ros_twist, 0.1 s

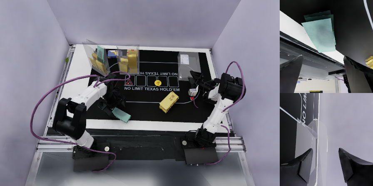R 438 -349 66, 66 75 -7, 6 3 100, 57. L 206 145 81, -10 -12 -99, 72 -70 1, 86. Camera -147 67 933, 48 -6 -88, -8 -100 2

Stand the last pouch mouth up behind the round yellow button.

right_twist: {linear: {x: 0.000, y: 0.000, z: 0.000}, angular: {x: 0.00, y: 0.00, z: 0.00}}
right_gripper: {position: 0.016}
left_twist: {linear: {x: 0.000, y: 0.000, z: 0.000}, angular: {x: 0.00, y: 0.00, z: 0.00}}
left_gripper: {position: 0.086}
